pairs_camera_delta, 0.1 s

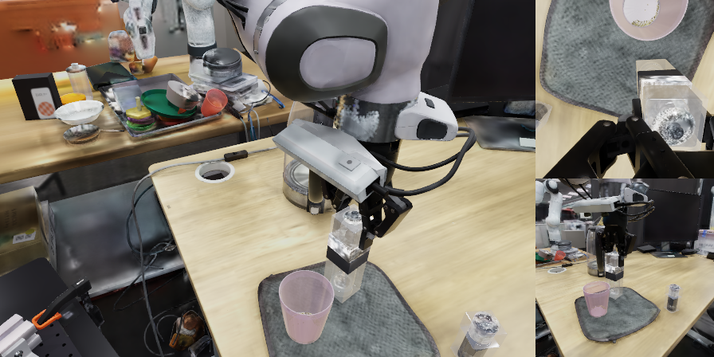R 122 75 544, 1 82 58, -59 -47 66, 45. Camera 511, 0 -82 -57

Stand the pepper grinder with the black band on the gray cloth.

position x=+7 y=+0 z=-1 rotation rx=-0.7 ry=-0.1 rz=+0.2 grip=-40
